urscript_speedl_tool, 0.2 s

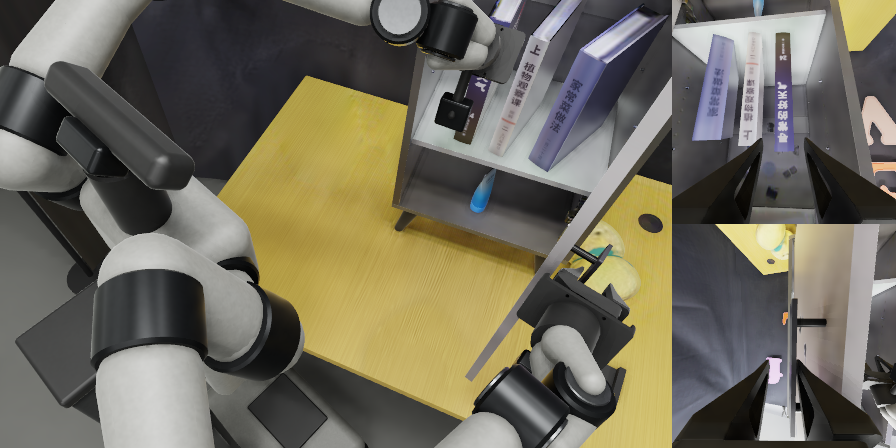R 307 541 280, 60 35 72, -77 0 64, 32. L 219 480 626, 34 64 69, -89 -1 45, 49. Camera 1064, 0 83 56, 100 -1 0

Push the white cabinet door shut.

speedl(in_tool([0.000, 0.000, 0.000, 0.00, 0.00, 0.00]), a=5) # right
rq_move(166) # right
speedl(in_tool([0.010, -0.002, -0.019, 0.00, 0.00, 0.00]), a=5) # left
rq_move(114) # left
